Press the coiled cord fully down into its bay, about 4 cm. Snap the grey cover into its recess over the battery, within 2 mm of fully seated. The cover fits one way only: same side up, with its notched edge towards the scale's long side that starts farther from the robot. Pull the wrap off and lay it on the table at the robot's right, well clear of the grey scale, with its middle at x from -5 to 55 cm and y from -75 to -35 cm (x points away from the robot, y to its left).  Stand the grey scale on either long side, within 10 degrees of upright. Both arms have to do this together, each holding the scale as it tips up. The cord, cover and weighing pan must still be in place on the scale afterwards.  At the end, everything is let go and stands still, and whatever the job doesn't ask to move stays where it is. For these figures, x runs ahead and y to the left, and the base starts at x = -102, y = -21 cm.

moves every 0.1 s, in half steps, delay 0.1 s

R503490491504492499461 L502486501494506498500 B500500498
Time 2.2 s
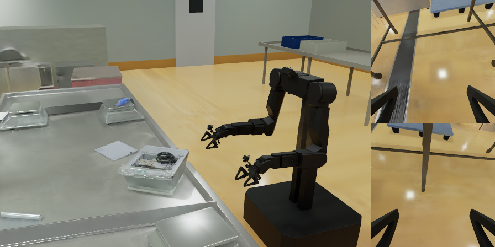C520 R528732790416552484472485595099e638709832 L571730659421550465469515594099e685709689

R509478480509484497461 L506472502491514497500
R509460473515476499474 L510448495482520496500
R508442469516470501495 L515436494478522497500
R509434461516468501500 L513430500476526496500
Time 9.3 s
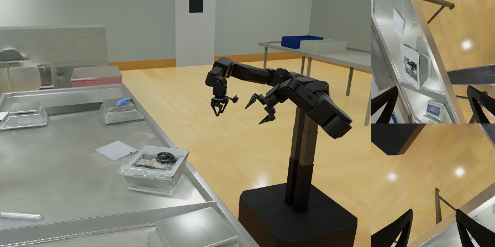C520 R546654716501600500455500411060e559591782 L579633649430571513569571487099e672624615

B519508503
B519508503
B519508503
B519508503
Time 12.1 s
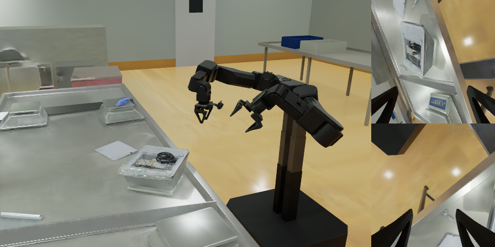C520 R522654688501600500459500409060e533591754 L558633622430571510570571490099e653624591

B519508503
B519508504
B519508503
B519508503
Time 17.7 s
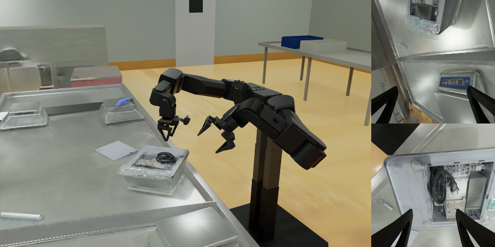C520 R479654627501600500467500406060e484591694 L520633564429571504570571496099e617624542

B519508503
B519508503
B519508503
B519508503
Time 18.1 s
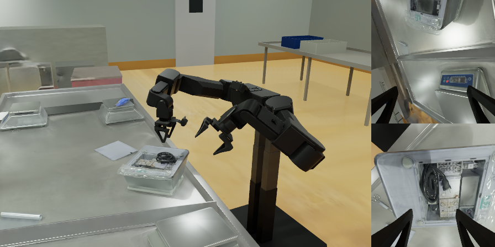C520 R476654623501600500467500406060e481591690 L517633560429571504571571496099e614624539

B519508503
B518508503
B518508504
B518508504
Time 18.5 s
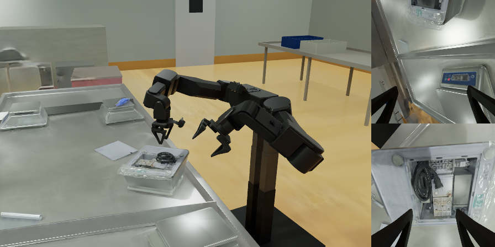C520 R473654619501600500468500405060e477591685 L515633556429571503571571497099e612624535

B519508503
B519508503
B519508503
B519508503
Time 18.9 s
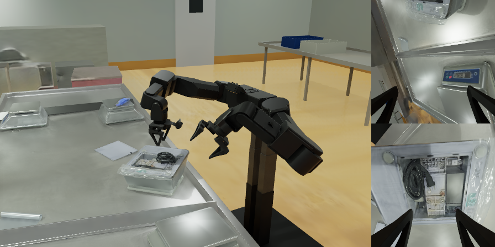C520 R470654614501600500468500405060e474591681 L512633552429571503571571497099e610624532

B519508503
B519508503
B519508503
B519508503
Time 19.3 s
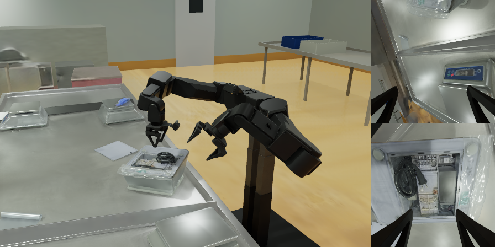C520 R467654610501600500469500405060e471591676 L510633548429571502571571498099e607624528

B519508503
B519508503
B519508503
B519508504
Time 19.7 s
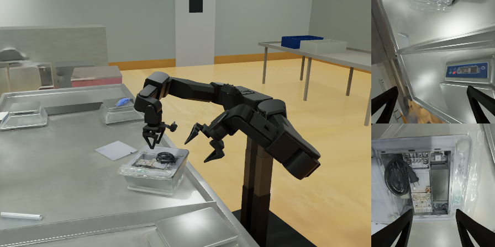C520 R465654605501600500469500405060e468591672 L507633543429571502571571498099e605624524

B519508504
B519508503
B519508503
B519508503
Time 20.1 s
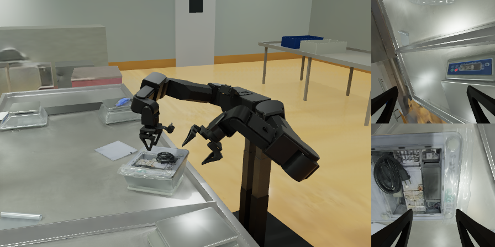C520 R462654601501600500470500405060e465591667 L505633539429571501571571499099e603624521

B519508503
B519508503
B519509503
B519508503
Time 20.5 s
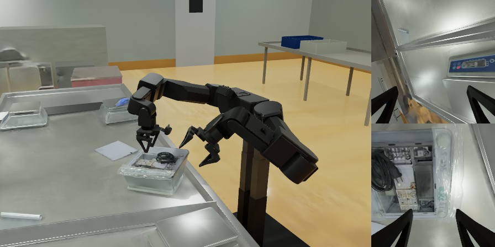C520 R459654596501600500471500404060e461591663 L503633535429571501571571499099e600624517

B519508503
B519508504
B519508503
B519508503
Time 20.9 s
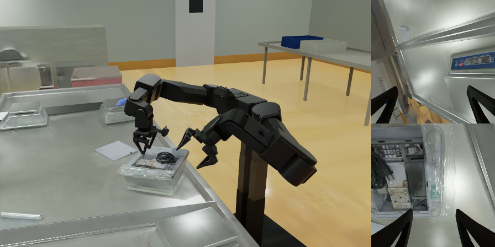C520 R456654592501600500471500404060e458591658 L500633531429571501571571499099e598624513

B519508503
B519508503
B514506503
B510505502
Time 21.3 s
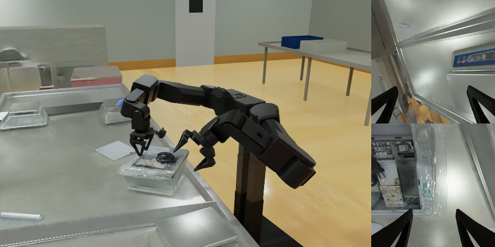C520 R454654587501600500472500404060e456591654 L498633526429571500571571500099e596624510

B505503501
hold
hold
hold
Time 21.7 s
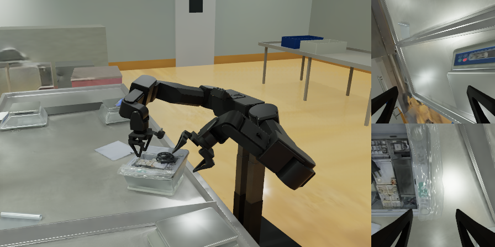C520 R453654586501600500472500404060e454593653 L497633525429571500571571500099e595624509

R499522497
R499542493
R505566491500498496500
R508576491501496494500
R508550491e494536490
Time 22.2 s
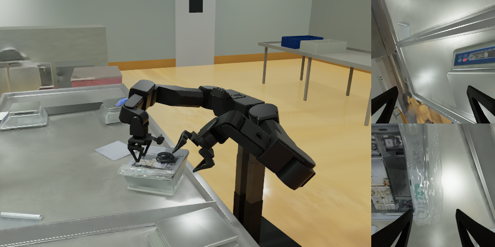C520 R452663585499600500473500404060e453598652 L497633525429571500571571500099e595624509

R507538492e499524490
R498534495
R500538496
R506534497
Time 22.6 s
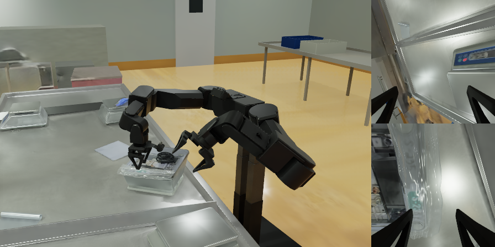C520 R452670584500600500473500404060e452604651 L497633525429571500571571500099e596624509

R506526497
R502522497
R504528497
R504528500
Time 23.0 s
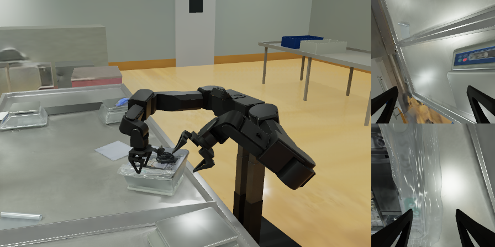C520 R452673584500600500473500404060e451608651 L497633525429571500571571500099e596624509

R503518499e502502497
R504516497e502500497
R502516501
R503516499
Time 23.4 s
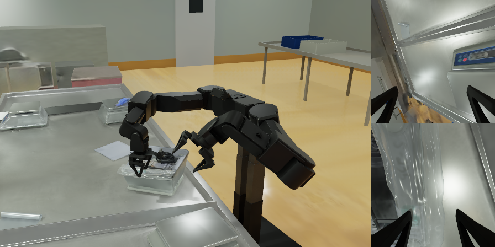C520 R452676584501600500473500404060e451610650 L497633525429571500571571500099e596624509

R503514499
R507514499
R507510499
R507508499
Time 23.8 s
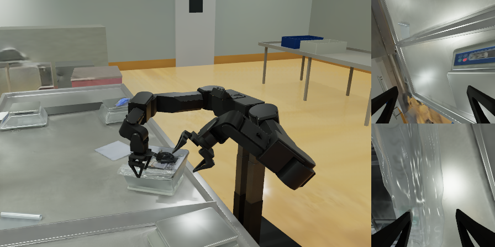C520 R452677584500600500473500404060e451610650 L497633525429571500571571500099e596624509

R506508501
R504508500500498500460
R503506499500500500460
R504502500500500500460e502494497
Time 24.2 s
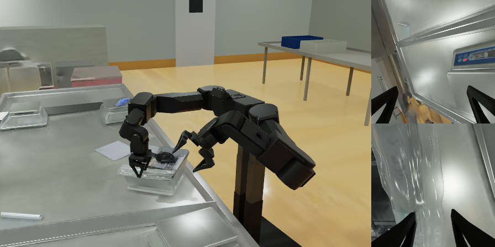C520 R452678584500600500473500404026e451611650 L497633525429571500571571500099e596624509

R504500500500498500474
R503498502502498501481
R503498502502498501481
R503500502500498500481
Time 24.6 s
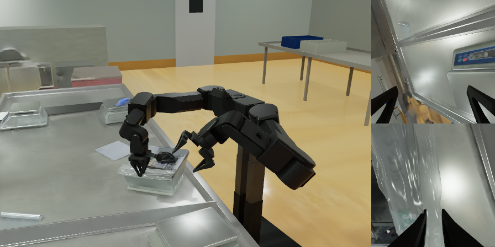C520 R452678583500600500472500404020e451611650 L497633525429571500571571500099e596624509

R503500502
hold
hold
hold
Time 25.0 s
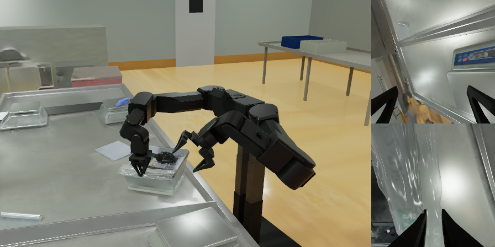C520 R452678583500600500473500404020e451610650 L497633525429571500571571500099e596624508

hold
R495486497
R493472492
R491450488
R486426485
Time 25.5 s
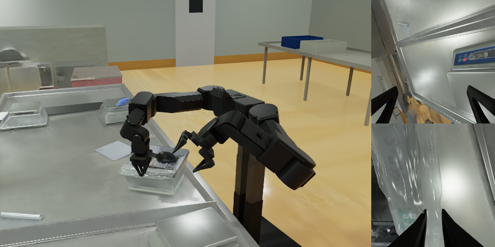C520 R454678584502600503476503403020e452607649 L497633525429571500571571500099e596623509

R474404492495510504490 Le512482502
R467390497492514507490e524394511 Le515478502
R459402523491520511490 L509504492
R460448558499524511490 L506504497
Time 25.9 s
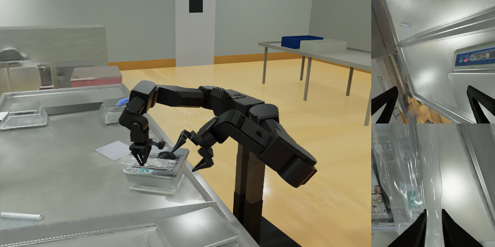C520 R453660583501600498469499405020e455594650 L497633525429570500570571500099e596621509

R473482560502516504490 L501504503
R471486559502518505490 L499504502
R474484561498526503490 Le512480502
R471486580500526504490 Le514478503
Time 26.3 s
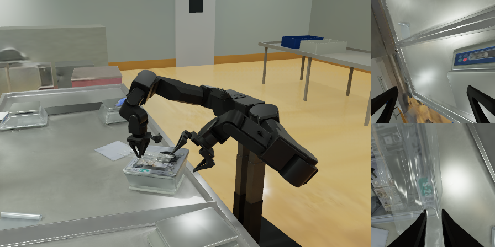C520 R451659594500600501457501410020e454586660 L497634525429571501571571501099e597620509

R463488585499528506490 L505496496
R473490579498526503490
R475490580498526503490 L496500502
R480490551498518503490e488506565
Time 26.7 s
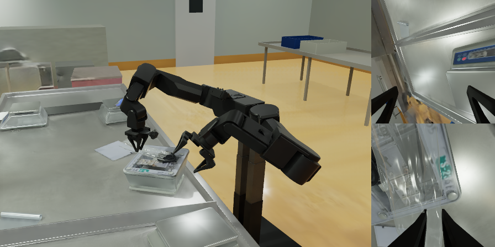C520 R446659609498600501442500419020e453582674 L498634525429571500571571500099e599618509

R480488551498518503490e488512569 Le508484502
R484492553493524501490 Le510482503
R478502579498528499490 L506500497
R483498555500518500490 L504502498
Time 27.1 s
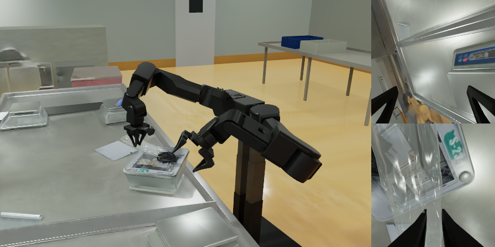C520 R443659620497600502431499428020e452583686 L498633525429571500571571500099e599617509

R480488548498516503490e499510562
R477486556497524505490e502512574
R474490575492530502490
R482496552497518501490
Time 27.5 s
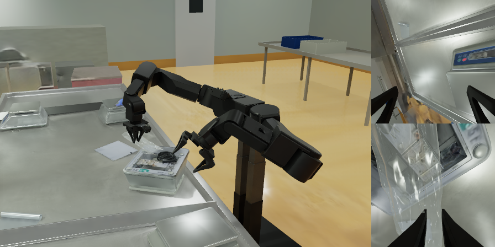C520 R440659631496600502422498438020e452584698 L498634525429571500571571500099e600616509

R483492550498518503490 L497498501e506486501
R477488556497524505490 L498498503499502502500e505484503
R474488579497528505490 L502502504
R478490554496520502490 L501504503
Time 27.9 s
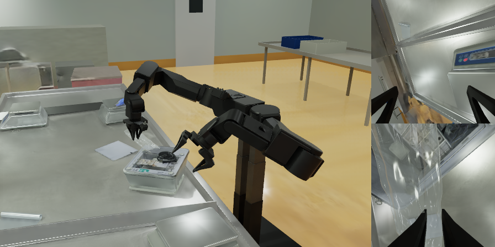C520 R437659642494600504414497449020e454585708 L498633525429570500570571499099e600615509

R484490548496518502490 L495506518501508498460
R478490559498524503490 L493508528499512497460
R474490579496530502490e526524584 L489510535499512497460
R479492553496522502490e517522560 L487506532501510498460
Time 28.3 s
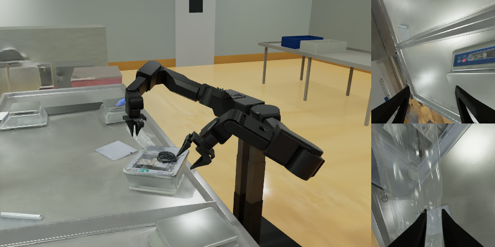C520 R435659654494600506408496461020e457587719 L498634527429571501571571497049e600615509

R483492546494520503490 L482512545501516498460
R482496556498524503490 L480516560499522497467
R476496579496530502490 L478520572498526496487e457490494
R479492553495520504490 L482516552499518497500e470488497
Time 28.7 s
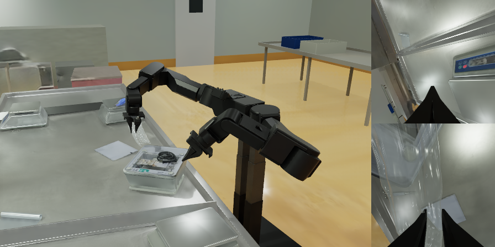C520 R432659664494600505404495474020e460590729 L496636535431572508571569489000e597614509

R479492550497520505490 L483512550498518496500
R476494562499524506490 L480512560498522496500
R473496581497532505490 L477518577496528495500
R479498557498522503490 L484512553498518496500
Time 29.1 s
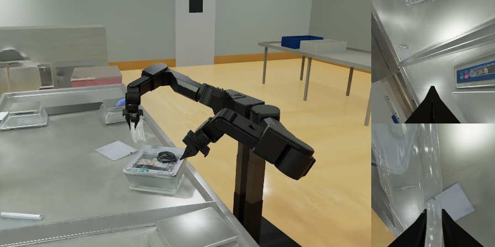C520 R430659674493600506401494487020e465593738 L494639544434574514571567479000e591613508

R478500552497520505490e523528541 L485514554499518497500
R471502564499526506490e529532546 L484516560500522496500
R473512581495532504490 L479520578498528495500e440488501
R478514559499524502490 L483516555498518496500e458486501
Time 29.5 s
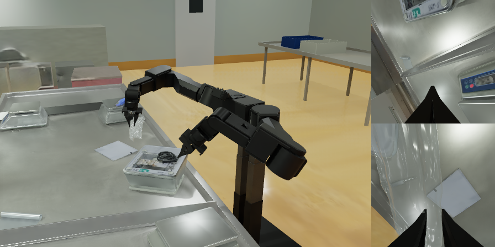C520 R428660684491599506400491499020e470597746 L492641553438576521570565470000e584613508

R475516560499524502490 L487512550498518496500
R472520569498528503490 L484512560499522497500
R470528589498534503490 L481518574498526496500
R478522568500526500490 L488516558498520495500
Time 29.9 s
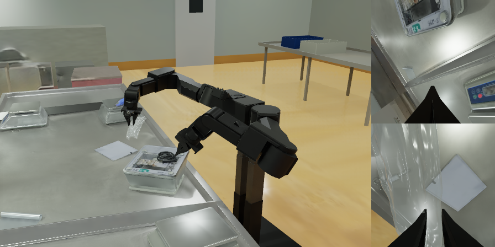C520 R425663694490599507401489512020e474601751 L489643562442577526566564461000e577612508

R477522565500526500490 L490518554499518495500e455486507
R475524573499528502490 L487520559498520495500e447486509
R473532593501534503490 L485518572496526495500
R480526572500528500490 L487510555497520498500
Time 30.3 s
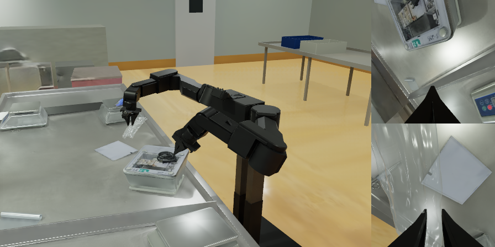C520 R422667705490599509404488525020e478604756 L487646571447579531563561452000e569611510

R480522567500526500490 L490514554498520496500
R477524577501528503490 L489518560498522495500
R475532596501534503490e529528526 L486522577499526493500e428486521
R484526573500528500490 L488518553500518496500e452482516
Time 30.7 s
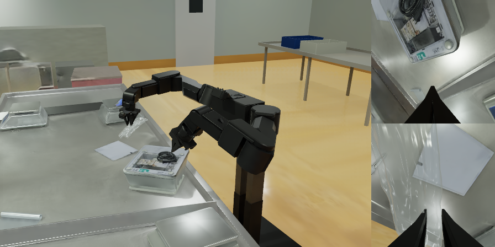C520 R419671715491599510408488537020e481607759 L486649581454581536558559443000e559610512

R480520572499528502490 L489514547498516496500
R475516576499528506490 L486512557497520498500
R475522596500534504490 L485518574497526494500
R486520577502528501490 L490514554498518495500
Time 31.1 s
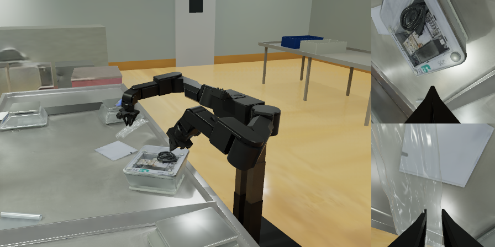C520 R416675725491599510414487549020e484609761 L484651590460583540551556435000e550608515

R483522578502528501490 L487514548498516495500
R482526584501528503490 L482516552498518495500e445486528
R482532605503534502490 L481520570499524493500e430484539
R492524583503528499490 L487512548498516496500
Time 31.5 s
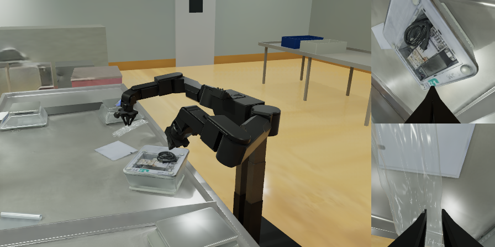C520 R413678736490599511422486561020e485610762 L482654599468584543544553428000e541608519

R491524580503528499490 L485510547498514496500
R486526586502530501490 L484514553498518496500
R486530602502534501490 L481516570496522495500
R491520580502526501490 L488512550498514495500
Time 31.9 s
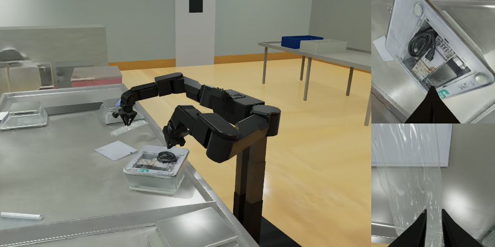C520 R410682747491599512431485571020e485611762 L481656608474586544537551422000e532606525

R490520575502526501490 L484510544498514496500
R486524582502530501490 L481512546498516496500
R487530601504534500490 L484514565498520495500
R486516573503524502490 L489510549499514497500
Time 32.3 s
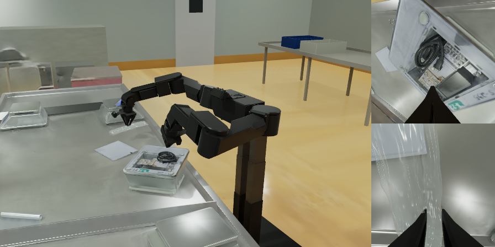C520 R408687759492599513443485581020e483611761 L479659616481587546529549418000e525605531

R488514569503524502490 L489508535498510496500
R484522576503528502490 L485510535498512496500
R487526589506530501490 L485510547498514496500
R488526585506526501490e469520478 L491508532498508499500
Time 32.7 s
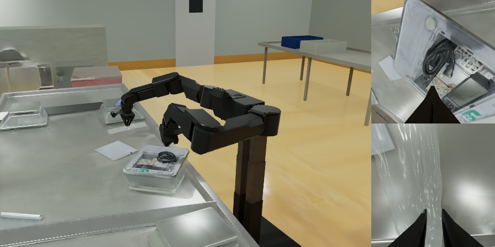C520 R406691769493599513454485588020e479611757 L478660622487588546523548415000e519605536

R492526576504522500490e472524480 L492504514
R488522562503520502490 L494502506
R488504541504514505490 L494502506
R493508528504510505490 L496502507
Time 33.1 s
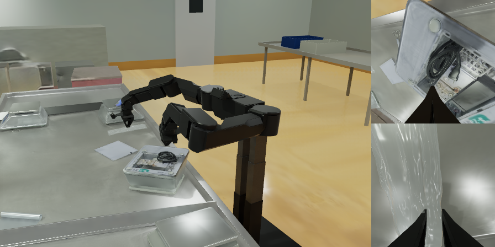C520 R404696777495599515462484591020e474614754 L477661623487588546522548415000e517604538

R500514525502508504490 L494502506
R501518526503508499490 L496500507
R500514525503506499490 L497500505
R500506525504506500490 L500500504
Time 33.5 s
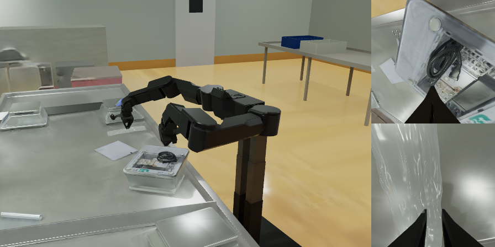C520 R404700778495599515463484592020e472616752 L476661624487588546522548415000e517604538

R501504523503508502490
R501508523503506502490
R502512522504504500490
R500512521504506500490
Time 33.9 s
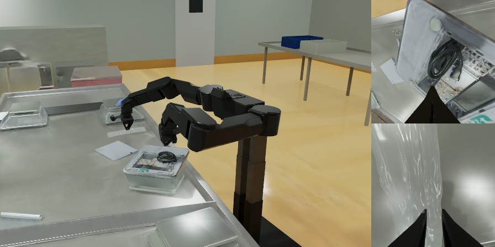C520 R404702778495599515464484592020e470617751 L476661624487588546522548415000e517604539

R499504518503506502490
R502498522503504502490
R501496519
R502496522503506502490
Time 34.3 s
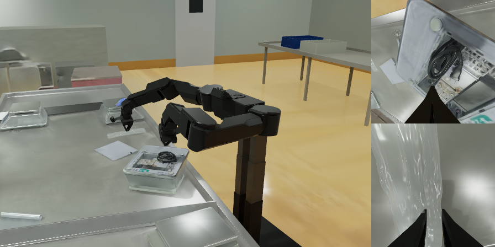C520 R404703778494599515464484592020e469618750 L476661624487588546522548415000e517604539

R503496523504506500490
R503496520
R502496517
R501498510
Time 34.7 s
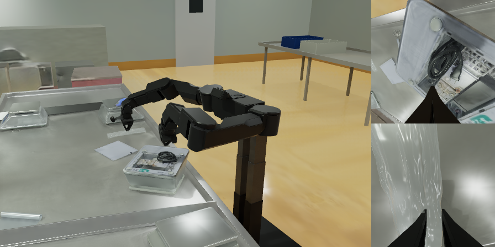C520 R404703779494599516465483592020e469618750 L476661624487588546522548415000e517604539

R501498507
R502498505
hold
hold
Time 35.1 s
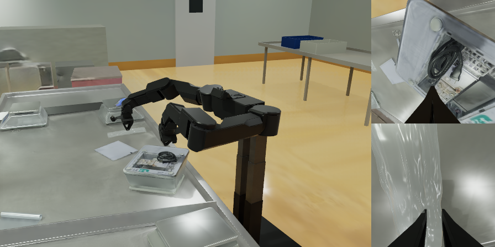C520 R404703780494598516466483592020e469618750 L476661624487588546522548415000e517604539

hold
R500500500500500500536 L502516504501498498500
R500500500499500502536 L503532506501496498500
R500500500500500500530 L510552510500496496500
